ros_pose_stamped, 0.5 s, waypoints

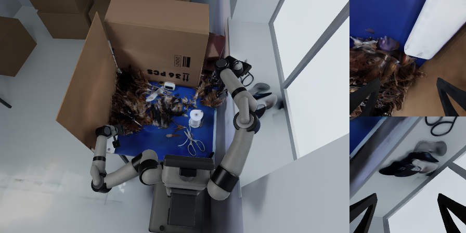R 512 -263 520, 12 -38 -92, 70 -63 35, 89. L 334 479 109, 36 20 -91, -37 93 5, 83. Camera -194 48 1392, 46 2 -89, 7 -100 1
right_pose: {position: {x: 0.5119, y: -0.2630, z: 0.5203}, orientation: {x: 0.902, y: 0.382, z: -0.020, w: 0.201}}
right_gripper: {position: 0.0894}
left_pose: {position: {x: 0.3339, y: 0.4795, z: 0.1086}, orientation: {x: -0.181, y: 0.961, z: 0.064, w: 0.200}}
left_gripper: {position: 0.0833}

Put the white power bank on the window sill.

right_pose: {position: {x: 0.5118, y: -0.2631, z: 0.5202}, orientation: {x: 0.902, y: 0.382, z: -0.020, w: 0.201}}
left_pose: {position: {x: 0.2771, y: 0.5129, z: 0.0561}, orientation: {x: -0.022, y: 0.963, z: 0.105, w: 0.246}}
left_gripper: {position: 0.0837}
